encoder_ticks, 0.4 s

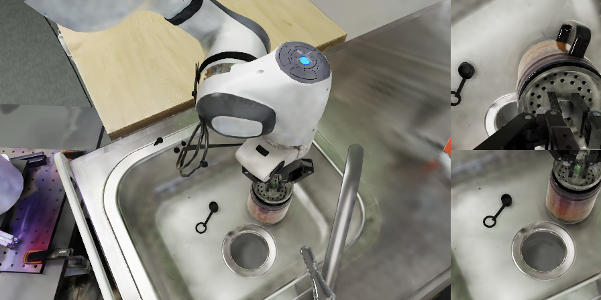R joints 8 28 -8 -109 6 137 84, 632 6 -38, 0 1 -100, 100 5 0, 18. Camera 550 -322 610, -2 53 -85, 100 5 0
2141,2367,1953,807,2115,3605,3002,18

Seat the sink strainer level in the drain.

2141,2331,1945,810,2103,3562,3004,0
